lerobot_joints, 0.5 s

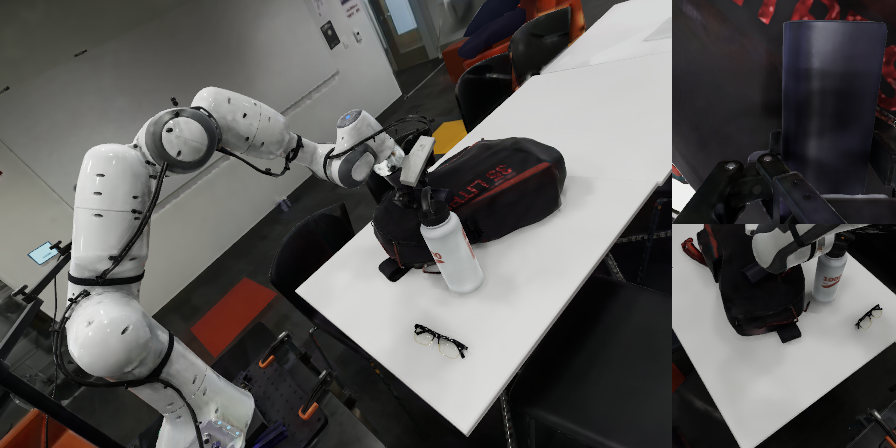R joints 5 43 -3 -100 12 162 -104, 744 20 160, 33 4 -94, -94 -7 -34, 60. Camera 156 -692 681, 36 82 -44, 68 -56 -48
{"j1.pos": 4.8, "j2.pos": 43.0, "j3.pos": -3.4, "j4.pos": -99.8, "j5.pos": 12.3, "j6.pos": 162.3, "j7.pos": -103.8, "grip.pos": 72}

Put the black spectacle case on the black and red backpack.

{"j1.pos": 5.0, "j2.pos": 43.4, "j3.pos": -2.7, "j4.pos": -99.2, "j5.pos": 14.3, "j6.pos": 162.7, "j7.pos": -105.0, "grip.pos": 25}
